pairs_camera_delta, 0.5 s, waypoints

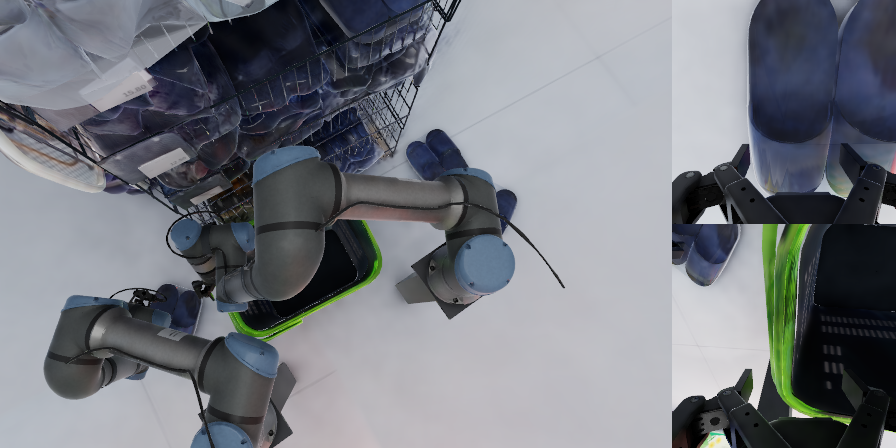R -328 203 1264, 13 59 80, 87 -45 20, 87. L -710 375 1611, -4 32 95, 96 27 -6, 87. Camera 1729, 0 -20 -98

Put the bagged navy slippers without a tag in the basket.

R: position x=+0 y=+0 z=+0 grip=-1 | L: position x=+0 y=+9 z=+22 rotation rx=+0.0 ry=+0.0 rz=+0.1 grip=-42
